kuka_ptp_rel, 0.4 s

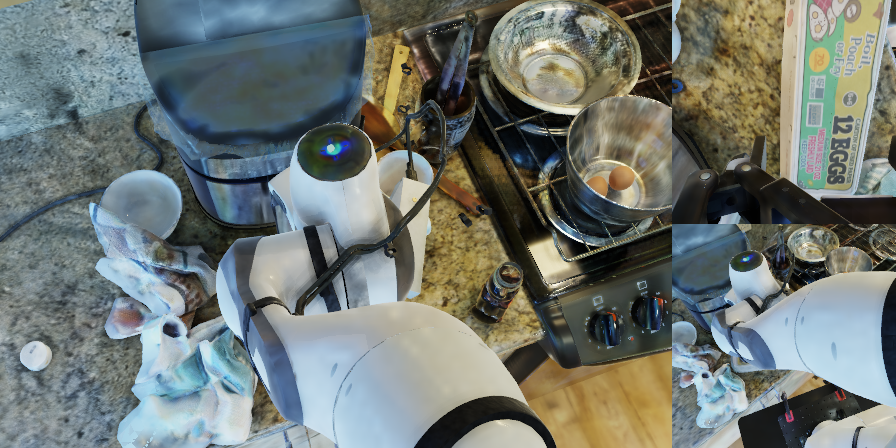R joints -2 -15 17 -153 5 139 -68, 390 103 161, 0 0 -100, -98 20 0, 86. Camera 57 113 1070, 42 -1 -91, -3 -100 0

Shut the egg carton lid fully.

END
